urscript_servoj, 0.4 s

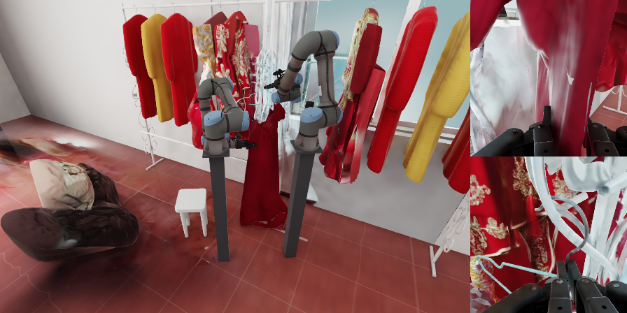R joints -67 -109 -134 41 106 -7, 570 -105 1265, 72 60 -36, 64 -77 0, 5. L joints -77 -165 -112 -51 9 147, 459 -23 823, 8 -99 -9, -100 -8 0, 27. Camera -1251 210 1756, 85 -3 -52, -5 -100 -2
servoj([-1.1702, -1.8998, -2.3310, 0.7099, 1.8492, -0.1256]) # right
rq_move(241) # right
servoj([-1.3507, -2.8843, -1.9464, -0.8948, 0.1586, 2.5726]) # left
rq_move(178) # left

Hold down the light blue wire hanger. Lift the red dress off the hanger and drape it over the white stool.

servoj([-1.1702, -1.9022, -2.3309, 0.7142, 1.8493, -0.1256]) # right
rq_move(255) # right
servoj([-1.3504, -2.8843, -1.9462, -0.8978, 0.1586, 2.5772]) # left
rq_move(255) # left
